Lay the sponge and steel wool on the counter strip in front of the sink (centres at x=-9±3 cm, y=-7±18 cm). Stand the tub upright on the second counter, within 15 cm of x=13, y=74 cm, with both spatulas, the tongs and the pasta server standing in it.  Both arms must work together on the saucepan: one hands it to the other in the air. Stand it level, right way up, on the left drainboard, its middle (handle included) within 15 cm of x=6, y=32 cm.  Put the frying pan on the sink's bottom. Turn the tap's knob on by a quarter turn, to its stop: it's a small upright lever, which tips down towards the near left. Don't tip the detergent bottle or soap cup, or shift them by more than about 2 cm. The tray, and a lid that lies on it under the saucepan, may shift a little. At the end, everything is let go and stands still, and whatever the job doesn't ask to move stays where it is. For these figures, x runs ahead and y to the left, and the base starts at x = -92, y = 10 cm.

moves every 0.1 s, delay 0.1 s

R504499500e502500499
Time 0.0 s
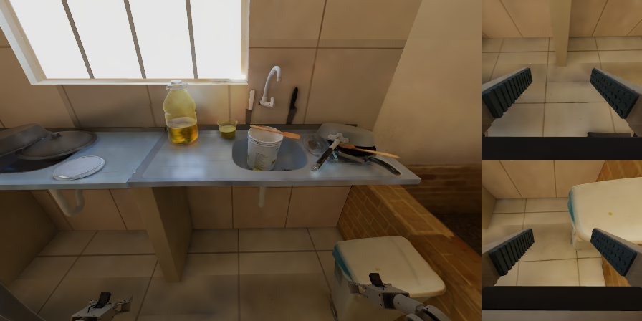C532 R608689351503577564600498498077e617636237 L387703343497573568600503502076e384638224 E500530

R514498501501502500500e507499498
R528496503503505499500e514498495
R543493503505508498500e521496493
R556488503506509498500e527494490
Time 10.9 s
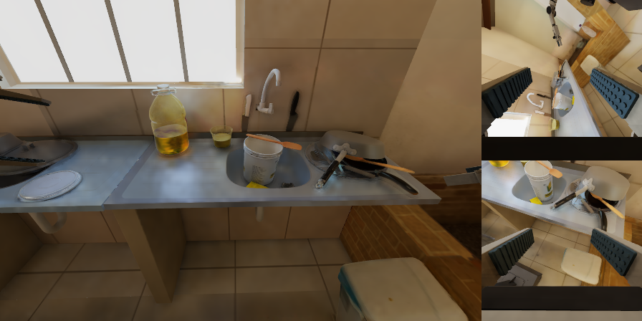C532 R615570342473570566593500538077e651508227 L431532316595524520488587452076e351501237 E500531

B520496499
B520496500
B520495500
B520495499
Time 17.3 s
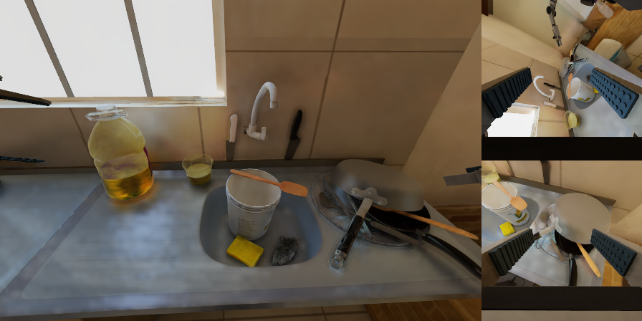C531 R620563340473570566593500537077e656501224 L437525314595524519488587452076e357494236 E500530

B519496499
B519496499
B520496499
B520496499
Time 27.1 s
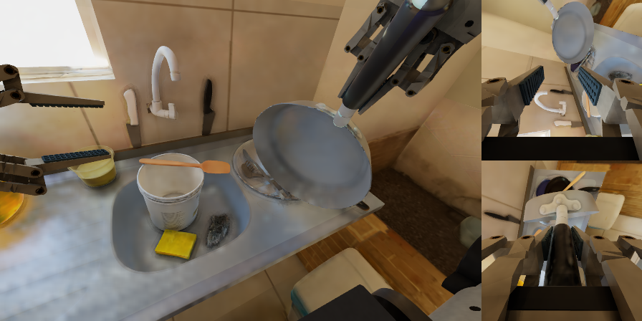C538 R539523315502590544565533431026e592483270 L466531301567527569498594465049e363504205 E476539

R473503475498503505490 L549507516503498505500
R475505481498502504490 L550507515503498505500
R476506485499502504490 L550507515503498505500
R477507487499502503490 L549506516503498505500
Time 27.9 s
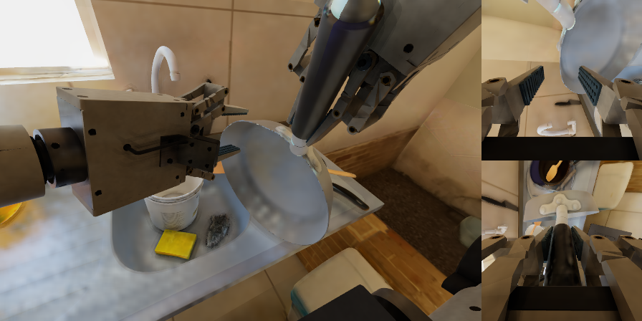C538 R520527302496591540556536425026e579485264 L502535313559529576489595472049e402495221 E476539

hold
hold
L508503510501501499500
L516506521502502499500
L521510526502503499500
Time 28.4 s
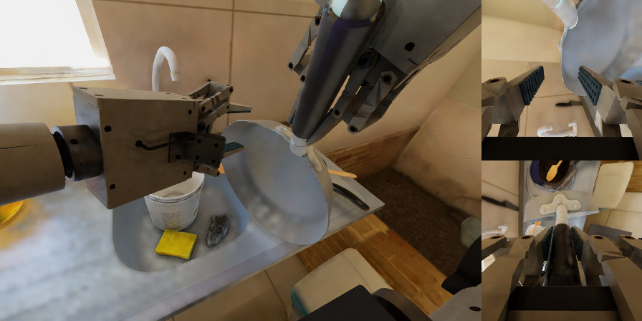C538 R520527302496591541556536425026e579485264 L504536317559527576490596474049e403497225 E476539

L523511527502503499500
L521510524
L519509522
L518508521
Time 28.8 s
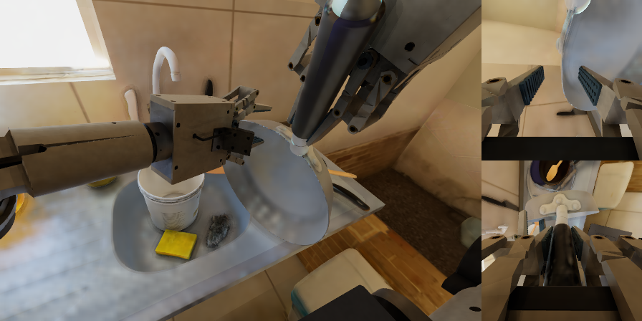C538 R520527302496591541556536425026e579485264 L513540328562525574490597476049e409505237 E476539

L517508520
L510505511
L503502502
hold
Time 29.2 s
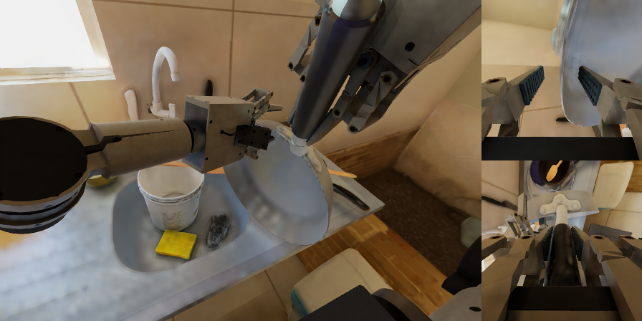C538 R520527302496591541556536425026e579485264 L519542334562525574490597476049e416509241 E476539

hold
L500500500500500500460
L500500500500500500460
L500500500500500500461
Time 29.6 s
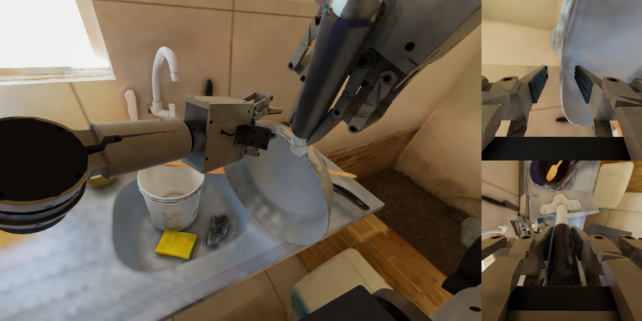C538 R520527302496591541556536425026e579485264 L519542334562525574490597476029e416509241 E476539

L500500500500500500480
L500499500500500500494
L500499500500500500494
L500499500500500500495
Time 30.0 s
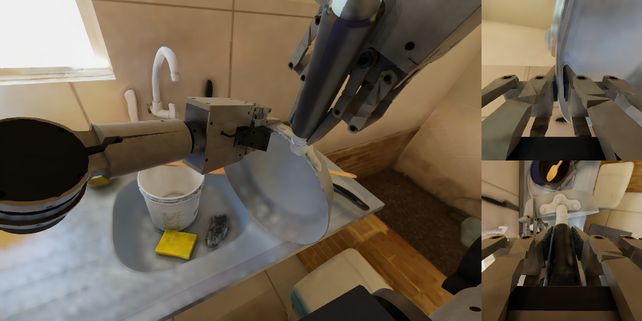C538 R520527302496591541556536425026e579485264 L519543334562525574489596476006e416509241 E476539

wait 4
R500500500500500501540
R501500500500500501540
R501500500500500500540
R500500500500500500527 L500500499
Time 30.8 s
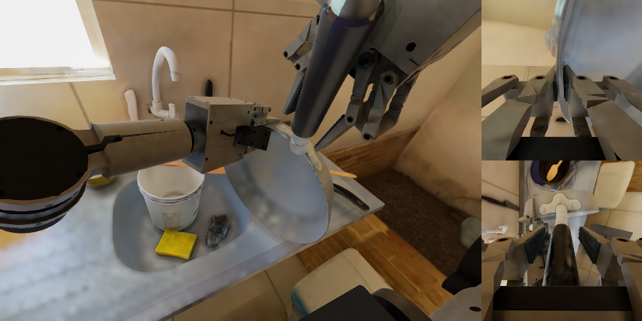C538 R520527302495591541556536426056e580485265 L519542334562525574490596476006e416509241 E476539

R514498509500500500511
R527496519
R530501527503494500500
R529506532506488500500
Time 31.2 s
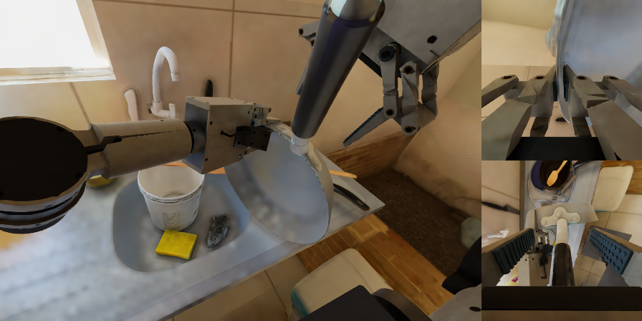C538 R527526307495591542558537427075e588484266 L519542334562525574490596476006e416509240 E476539

R516513527508482500500e547498500 L499500500
R502520523510478499500e541501499
R499522522511478499500 L489499494497501505495
R498522520510477500500 L477498489495503511495
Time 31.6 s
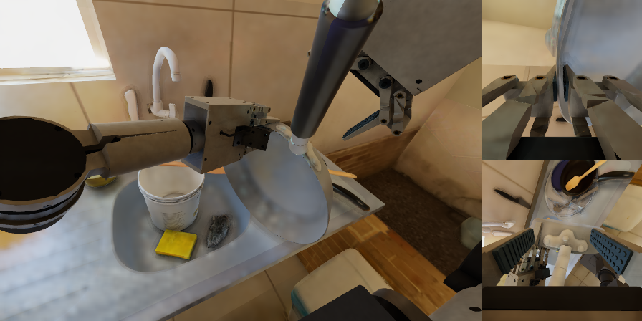C538 R532533320482584550576544452075e607483269 L518543333562527573488596475006e416508239 E476539

R499522520510477500500 L464494487494504516495
R499522520510477499500 L457495484492505519495
R498522520510477499500 L453500485492505520495
R498522520510477500500 L452507486491505520495
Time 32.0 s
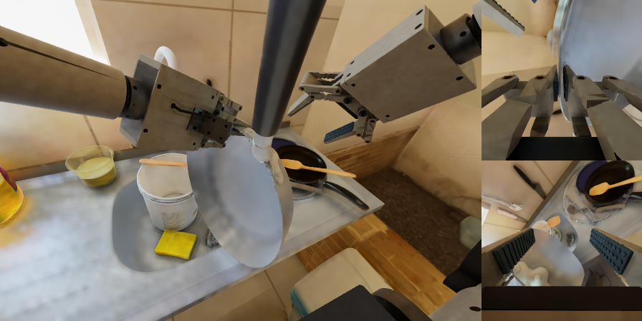C538 R530542329464576554587548490075e623486276 L502543326558551564462586466006e418497225 E476539

R496523520510477500500 L452513486491505519495
R494523520510478500500e525517526 L451517487492505519495
R492524519510478499500e520518528 L452521488492506519495
R490525520511477499500 L453523488491506519495
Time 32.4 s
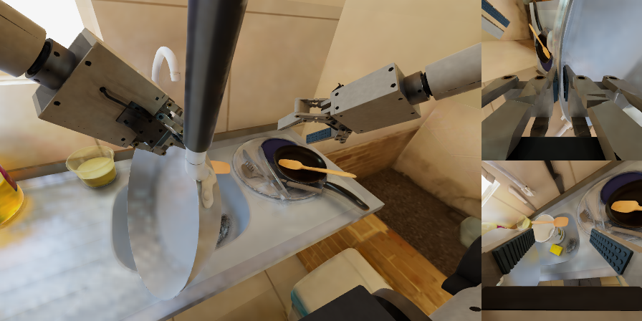C538 R527551338446567550584546529075e634493289 L482550320544574551436565460006e420495222 E476539

R487525520510477500500 L454525486491505519495
R485526519509477500500 L455527486492505518495
R481526519510477500500 L456528485492505517495
R479527520510478500500 L456529483492505516495
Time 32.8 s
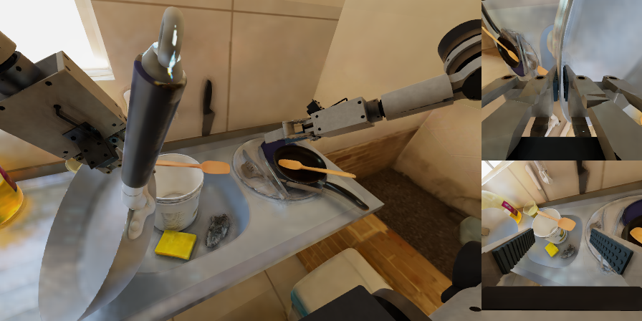C538 R521562347430560539567537564075e640505307 L461561314524590537418539459006e421496225 E476539

R479527520509478499500 L458530481493505515495
R478527520509478499500 L459530480493505515495
R477527520509477500500e490544540 L460530479493505515495
R477527520510477500500e485540534 L461531478493504514495
